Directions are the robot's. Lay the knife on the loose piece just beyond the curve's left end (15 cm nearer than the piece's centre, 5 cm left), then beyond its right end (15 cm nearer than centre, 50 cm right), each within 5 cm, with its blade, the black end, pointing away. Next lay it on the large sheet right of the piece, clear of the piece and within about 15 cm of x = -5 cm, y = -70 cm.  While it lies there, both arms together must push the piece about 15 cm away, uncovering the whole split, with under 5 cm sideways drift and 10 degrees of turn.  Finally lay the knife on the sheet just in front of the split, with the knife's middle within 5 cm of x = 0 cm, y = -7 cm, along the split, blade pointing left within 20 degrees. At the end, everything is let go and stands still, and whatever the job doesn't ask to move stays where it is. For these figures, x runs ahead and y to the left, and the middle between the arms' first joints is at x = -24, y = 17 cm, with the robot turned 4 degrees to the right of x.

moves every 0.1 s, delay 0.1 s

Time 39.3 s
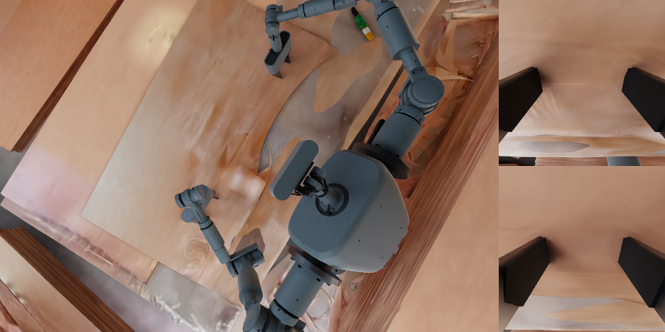C587 R534865382522597488549499587072e591744402 L454865227522597487550500587088e484822172

R488500507 L488499507
R487500506 L488500506
R489501505 L489500505
R490501506 L489500506
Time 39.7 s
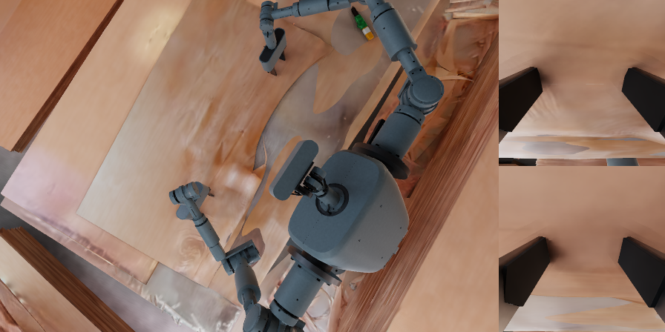C587 R529865385522597488549499587072e587745400 L449865230522597487550500587088e480820174

R488500506 L489500507
R487500506 L489499506
R488500507 L488499506
R488500507 L488500507
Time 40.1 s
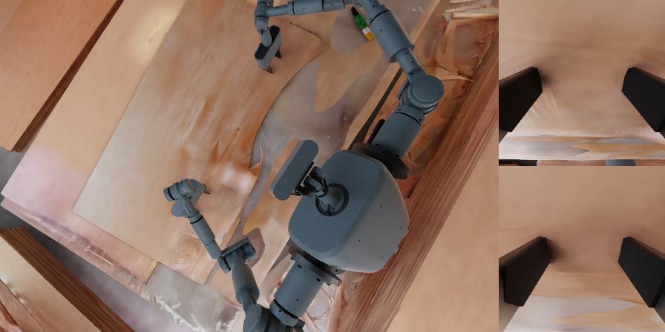C587 R524865388522597488549499587072e583747399 L444865232522597487550500587088e476818176

R488500506 L488500507
R489500505 L490500505
R489501505 L490499505
R488501506 L489499506
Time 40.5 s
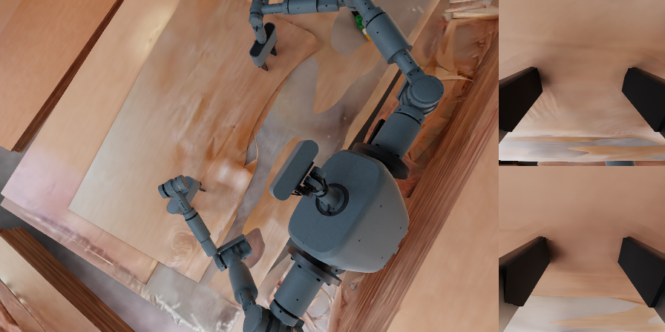C587 R519865391522597489549499587072e579748397 L439865235522597487550500587088e472815179

R488500506 L488500507
R487500506 L488500507
R487500507 L488499506
R488500506 L488500506
